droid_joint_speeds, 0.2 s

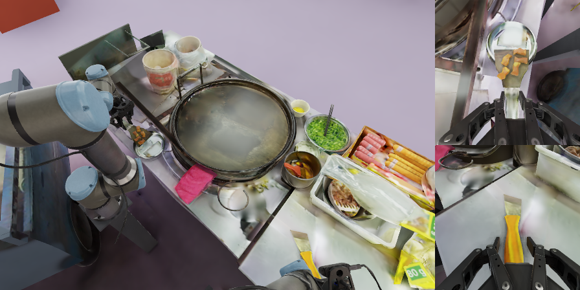R joints -115 -94 -140 -29 119 -75, 347 -471 19, 32 40 -86, 78 -62 0, 66. L joints -30 -83 -135 -55 86 142, 297 526 43, 2 -10 -99, -99 -14 0, 36. Camera 53 -290 938, 42 38 -83, 67 -74 0

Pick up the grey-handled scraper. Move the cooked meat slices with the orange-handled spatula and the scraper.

[0.00, 0.13, 0.05, -0.18, 0.00, 0.00, 0.25, -0.43, 0.27, -0.27, 0.54, 0.48, -0.43, 1.00]
